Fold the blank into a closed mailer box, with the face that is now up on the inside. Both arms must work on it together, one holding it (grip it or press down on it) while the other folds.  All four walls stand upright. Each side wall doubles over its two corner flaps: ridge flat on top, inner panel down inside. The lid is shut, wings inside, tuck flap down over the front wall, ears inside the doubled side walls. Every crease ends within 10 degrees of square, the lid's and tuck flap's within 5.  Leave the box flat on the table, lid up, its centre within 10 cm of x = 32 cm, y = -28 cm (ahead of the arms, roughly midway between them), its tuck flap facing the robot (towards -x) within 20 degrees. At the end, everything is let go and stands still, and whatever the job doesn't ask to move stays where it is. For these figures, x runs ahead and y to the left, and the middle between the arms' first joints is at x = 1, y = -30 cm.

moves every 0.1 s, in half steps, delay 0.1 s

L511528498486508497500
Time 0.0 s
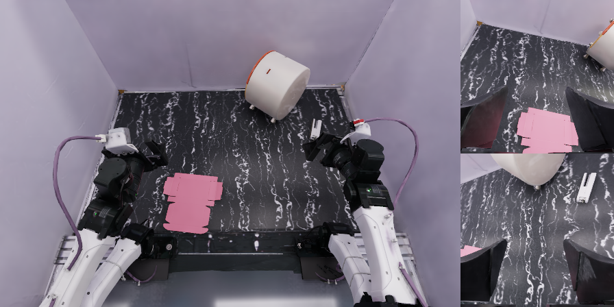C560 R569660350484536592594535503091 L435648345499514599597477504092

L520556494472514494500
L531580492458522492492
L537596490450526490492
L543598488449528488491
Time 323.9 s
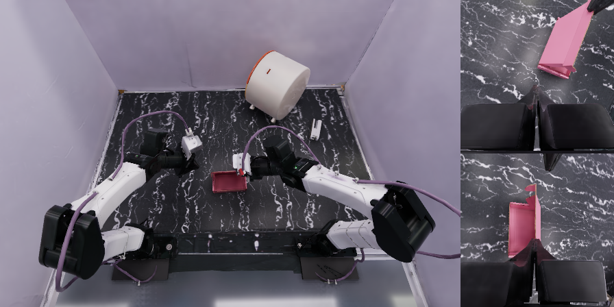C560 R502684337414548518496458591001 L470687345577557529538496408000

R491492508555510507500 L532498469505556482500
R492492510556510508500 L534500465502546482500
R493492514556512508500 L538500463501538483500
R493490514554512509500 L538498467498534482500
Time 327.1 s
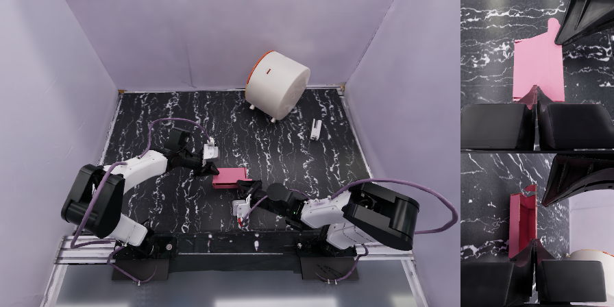C560 R503694330415528544498414551001 L488693341588547500501498400000

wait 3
R500502500497500499514 L501502504
R500502500497500499509 L503506505
R500502500497500499515 L504510507
R499500498498500501506 L506512508503498501500
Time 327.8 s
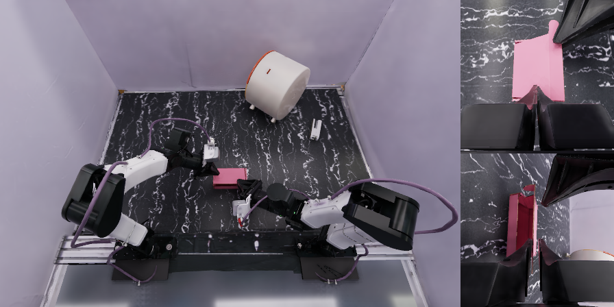C560 R503694330415529544498414552011 L488694340588548499501497400000

R518492491498500501506 L505510511
R536484481 L506510513504496499500
R553478472 L503512508
R558476468 L501514504
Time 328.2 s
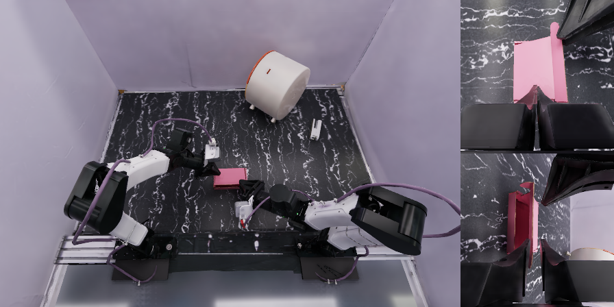C560 R507691328415527545499414551017 L489695341588547499501497400000

R547494476488500496500 L497518499
R537514483476500492500 L498522497
R527528487465500490493 L498526497
R522528486460498491493 L498526497
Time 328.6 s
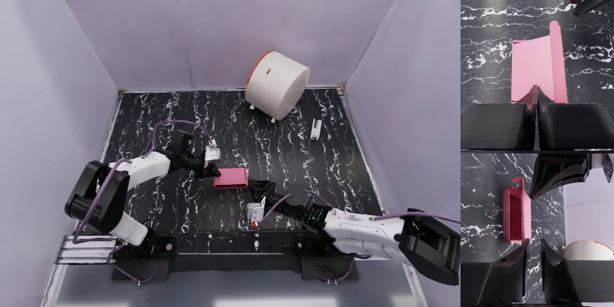C560 R514689326415529545501416555015 L489697340588547499501496400000

R514512486459498496492 L498526501506496501500
R507496486461498499500 L497526502506496501500
R507492486461498502492 L498526504506496501500
R508494483461496502500 L497524507507496503500
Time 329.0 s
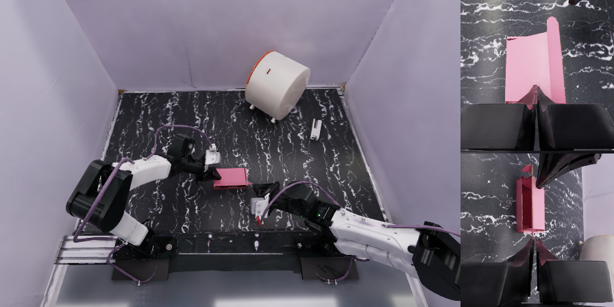C560 R517690325416537540500427568000 L489700339588547499501496400000

R505500489458496502500 L497522507507496503500
R498504494455496501500 L497520507507496503500
R492506498453496502500 L497520507505496504500
R487506499452496503500 L497520509505496504500
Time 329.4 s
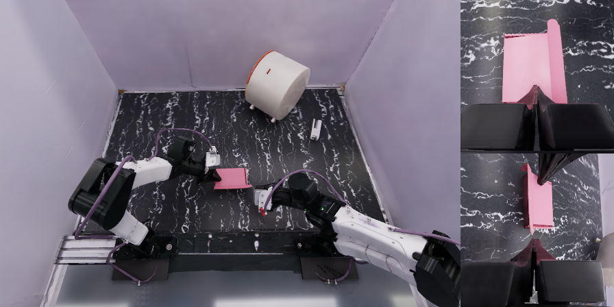C560 R519691326417544534502441581000 L489702338589546499500496400000

R487508499451496506500 L497518509505496504500
R487504499451496506500 L495518511505496504500
R482500505467494508500 L494514509505496504500
R477504506478492507500 L494512509505496504500
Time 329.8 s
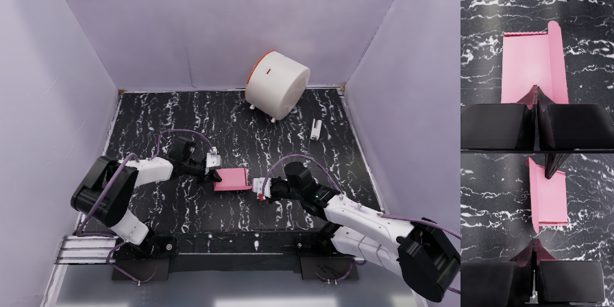C560 R520695327418552525503461592000 L490704338589547498500496400000

R476506504490492507500 L493510507505496504500
R478494507498494508500 L493510507505496504500
R477484513504496509500 L494510506505496504500
R477486516505496511500 L494508506504496502500
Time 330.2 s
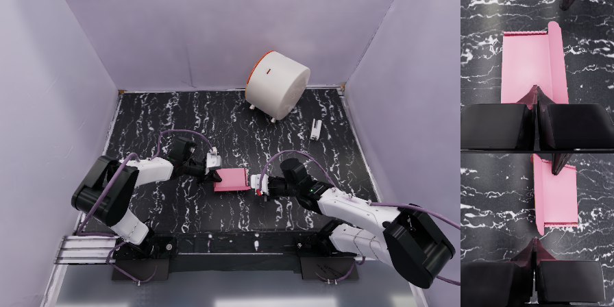C560 R519699327418554521502466594000 L490704338588547499500496400000

R477492516504496509500 L496506508504496502500
R479496516503496508500 L497504507
R481496515503496508500 L496504505
R482492512503496508500 L497504502
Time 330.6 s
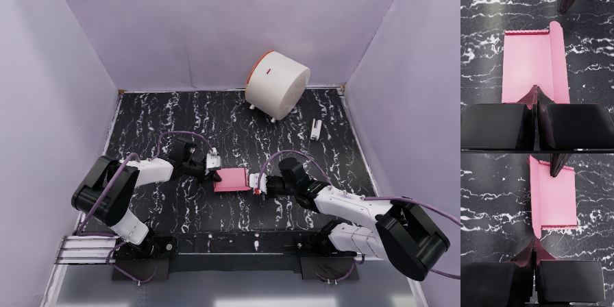C560 R518701329418554520501466594000 L490704339588547500501499400000

R485486510503496508500 L496504501
R486482507503496508500 L497504499
R487482506503496508500 L496504498
R487482506503498508500 L496504498
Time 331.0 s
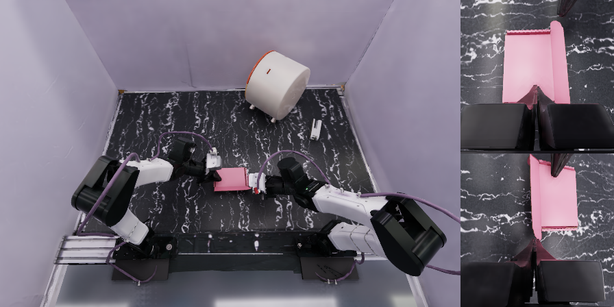C560 R517701329418553520501466594000 L490704340588547501502499400000

R487482506503498508500 L496504498
R489484505502498506500 L498504497
R491488504 L498504497
R493492504 L498504497
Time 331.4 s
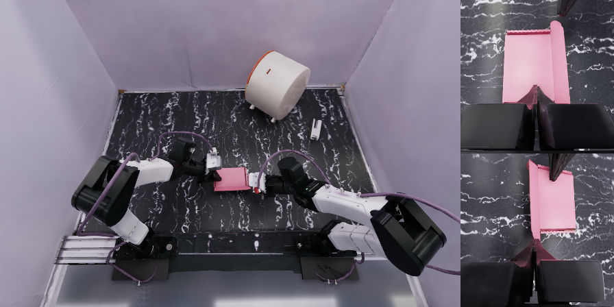C560 R516700329416551520501466594000 L490704340588547501502499400000

R496494505 L498504497
R498496504 L498504497
L498504497
L498504497
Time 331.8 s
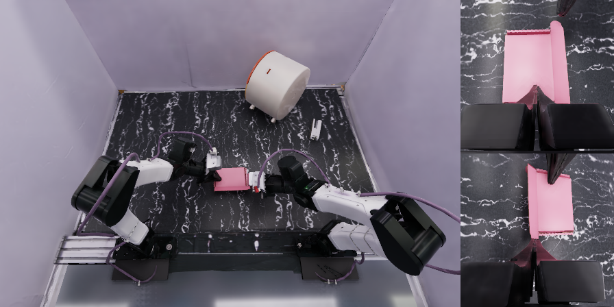C560 R515699330416550520501466594000 L490704340588547501502499400000

L498504497
L498504497
L498504497
L498504497
L498504497
L498504497
L498504497
R501508502 L498504497
R502516506 L498502497
R501520509 L498504497
R499520510 L498504497
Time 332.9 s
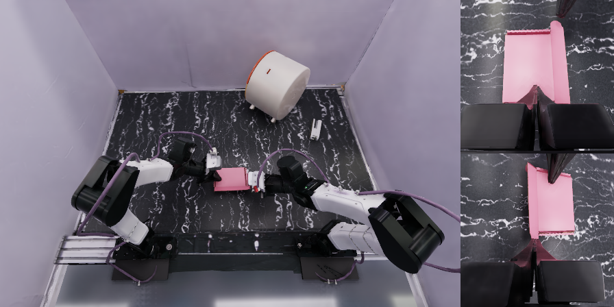C560 R516701330417552519502467594000 L490704340588547501502499400000

R498520504 L498504497
R497520495505498504500 L498504497
R500518493504498502500 L498504497
R504524488 L498504497
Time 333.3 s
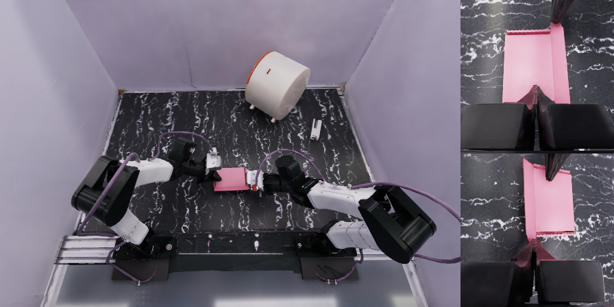C560 R515703332416550521502466594000 L490704340588547501502499400000

R503526486 L498504497
R503530483 L499504496
R505530482 L499504496
R503526483 L498502497
